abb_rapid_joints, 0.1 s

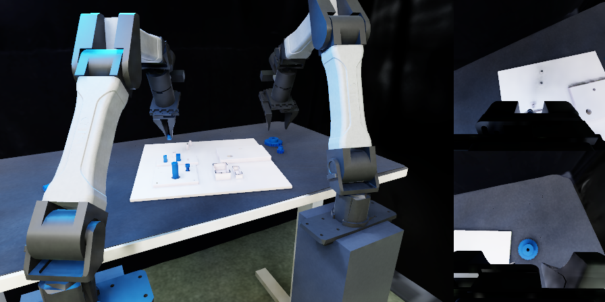R joints -16 112 87 -35 0 0, 434 -371 71, 48 -13 -87, -27 -96 0, 57. L joints -29 134 125 -49 0 0, 475 -15 84, 45 -25 -86, -48 -88 0, 10. Camera -364 195 344, 85 -40 -35, -43 -90 -1
T_ROB_R: MoveAbsJ [-15.8,112.4,87.2,-34.9,0.1,0.0], vmax, fine, tool0;
T_ROB_R: g_MoveTo 57.4;
T_ROB_L: MoveAbsJ [-29.4,134.4,124.8,-49.5,0.0,-0.4], vmax, fine, tool0;
T_ROB_L: g_MoveTo 10.1;

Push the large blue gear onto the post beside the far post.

T_ROB_L: MoveAbsJ [-30.2,134.6,121.5,-45.3,0.0,-0.3], vmax, fine, tool0;
T_ROB_L: g_MoveTo 0.0;
